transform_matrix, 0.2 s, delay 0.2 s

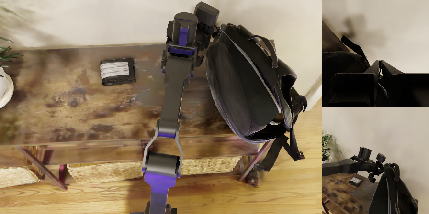R 528 -209 576, 72 -57 -39, 32 -23 92, 3. Camera -124 -3 1530, 40 -4 -92, -10 -100 0
matrix: 0.616 0.320 0.720 0.528 0.787 -0.226 -0.573 -0.209 -0.021 0.920 -0.392 0.576; gripper: 0.003

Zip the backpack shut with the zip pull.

matrix: 0.609 0.340 0.717 0.531 0.792 -0.207 -0.574 -0.210 -0.047 0.917 -0.395 0.568; gripper: 0.000
